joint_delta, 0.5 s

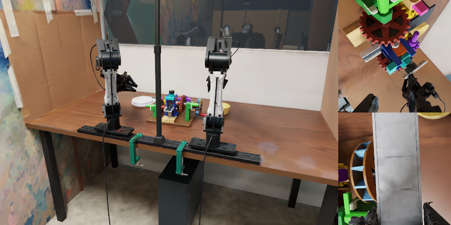R joints 4 84 67 -46 -17 12, 345 -175 185, 39 31 -87, -1 -94 -34, 33. L joints 38 72 49 -77 59 -34, 215 235 199, 47 -72 -52, 79 8 61, 29. Camera -982 -405 575, 88 32 -36, 34 -94 0

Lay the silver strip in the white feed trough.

R513404473419378651467 L500500500500500500501
